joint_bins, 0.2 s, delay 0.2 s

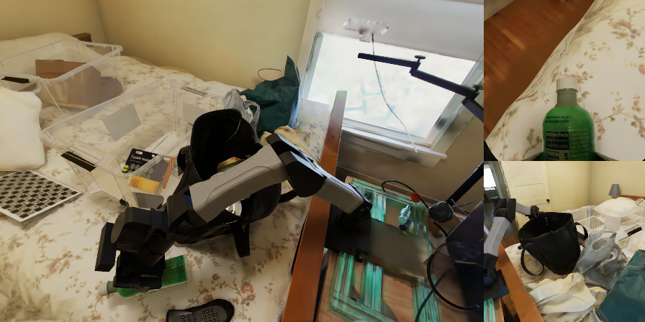R joints 44 143 116 -27 2 0, 427 403 78, 45 39 -80, 68 -74 2, 58. Camera 132 553 677, 31 -71 -63, -90 -44 6

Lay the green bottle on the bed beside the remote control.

128 130 126 130 127 128 59
